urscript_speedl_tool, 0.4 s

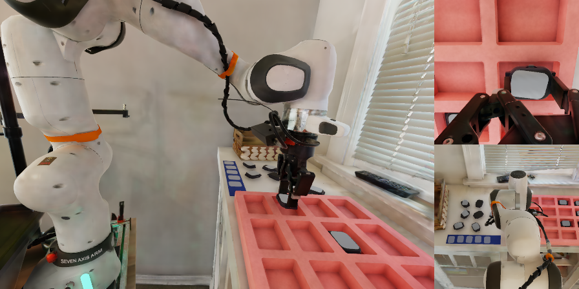R 193 227 386, -1 100 -2, -1 2 100, 52. Camera 286, 2 26 97, 100 -7 0

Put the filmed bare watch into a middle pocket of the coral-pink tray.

speedl(in_tool([-0.001, 0.000, -0.001, 0.00, 0.00, 0.00]), a=5)
rq_move(220)
